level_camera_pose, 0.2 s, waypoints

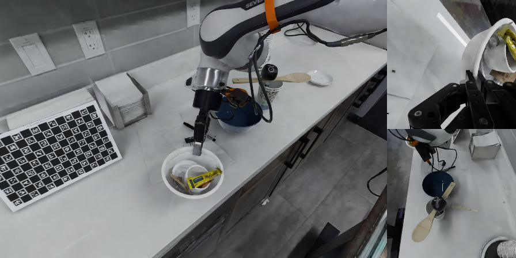R 16 460 347, -18 70 -69, -15 -72 -68, 9. Camera 570, 1 73 68, 100 -1 0
R504615337482570431485428432009

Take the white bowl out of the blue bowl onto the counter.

R504624338485571431485429431009
